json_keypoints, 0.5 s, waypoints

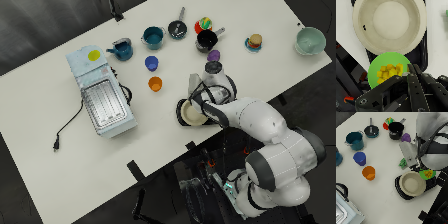R 445 30 128, -15 -7 -99, 90 -41 -11, 4. Camera 182 340 1389, 21 -7 -98, -30 -96 0
{"arm": {"points": [463.7, 37.7, 246.5, 434.5, 34.6, 129.5, 456.1, 24.8, 126.8]}}

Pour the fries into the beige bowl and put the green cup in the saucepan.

{"arm": {"points": [466.2, 36.8, 254.4, 437.5, 31.3, 137.6, 455.5, 22.7, 135.3]}}
